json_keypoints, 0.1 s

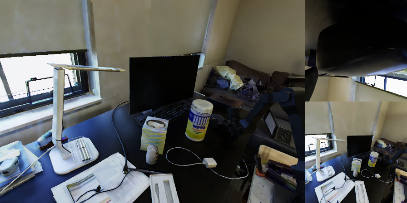R 339 -371 46, 36 -82 -46, 89 45 -11, 86. Camera 242 549 558, 51 -73 -45, -79 -61 8
{"arm": {"points": [296.8, -272.7, 100.4, 292.6, -394.4, 51.7, 386.2, -347.0, 39.9]}}

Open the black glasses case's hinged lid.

{"arm": {"points": [296.8, -272.7, 100.4, 295.1, -393.1, 51.4, 383.7, -348.3, 40.2]}}
